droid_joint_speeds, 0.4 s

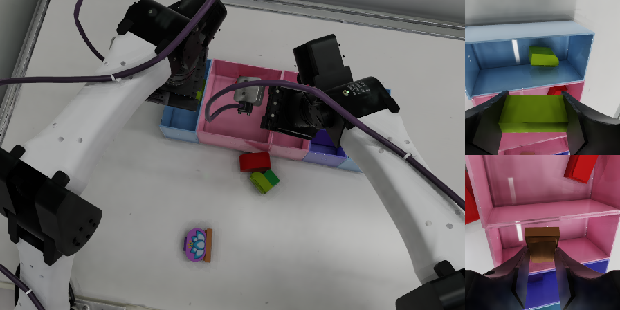R joints 28 127 110 -50 -14 -59, 444 -53 97, 22 39 -90, 97 -4 22, 31. L joints -21 134 129 -78 -18 -110, 471 148 119, 22 25 -94, 98 -2 22, 63. Camera 187 21 746, 25 4 -97, 17 -99 0

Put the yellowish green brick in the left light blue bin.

[0.00, 0.02, -0.11, 0.06, 0.00, -0.01, 1.00, -0.03, 0.01, -0.43, 0.37, 0.00, -0.02, 0.75]
